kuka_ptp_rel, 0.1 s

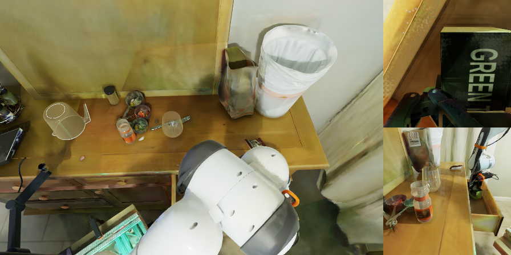R joints 8 44 -5 -124 9 168 -1, 514 13 -190, -3 -1 -100, 3 100 -1, 69. Camera 167 -7 820, 30 43 -85, 81 -58 -1

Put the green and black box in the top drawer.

PTP_REL {A1 -0.13, A2 -0.04, A3 0.10, A4 -0.09, A5 -0.08, A6 0.18, A7 0.06}
GRIP(68.4)
